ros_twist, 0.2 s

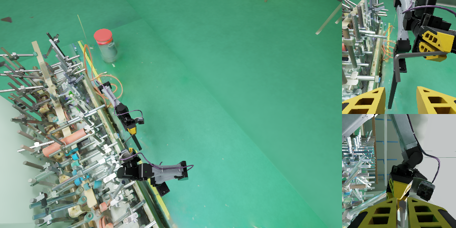R -13 11 1232, 2 98 20, -10 -19 98, 5. L 76 106 1248, -10 -96 -28, -99 6 16, 27. Camera 8 502 2270, -25 -41 -88, -85 53 0

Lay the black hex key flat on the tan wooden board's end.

right_twist: {linear: {x: 0.000, y: 0.000, z: 0.000}, angular: {x: 0.00, y: 0.00, z: 0.00}}
right_gripper: {position: 0.000}
left_twist: {linear: {x: -0.007, y: -0.026, z: -0.010}, angular: {x: -0.01, y: -0.04, z: 0.04}}
left_gripper: {position: 0.026}
